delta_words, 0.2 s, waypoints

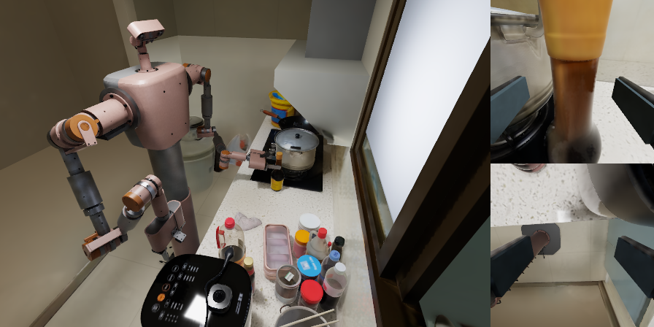R -250 713 520, 3 100 1, -33 2 -94, 78. L 179 733 1077, 99 16 -6, -6 0 -100, 78. Camera 907, 0 56 83, 100 0 0

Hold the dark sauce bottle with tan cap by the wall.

R right 0 L left 1 down 2 near 2 cw 1 tipleft 1 close 62
